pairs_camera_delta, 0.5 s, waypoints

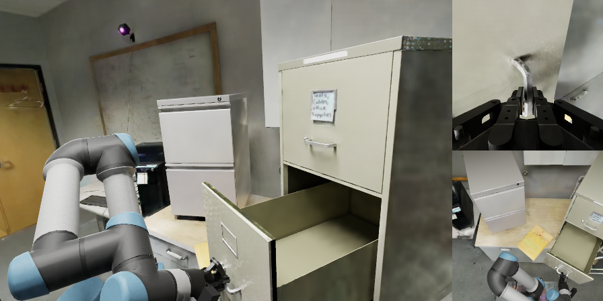R -11 334 611, 56 32 76, -45 89 -4, 11. Camera 690, -8 -97 -23

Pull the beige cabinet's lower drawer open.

position x=-3 y=-1 z=-1 rotation rx=+0.3 ry=+0.0 rz=+0.1 grip=-11
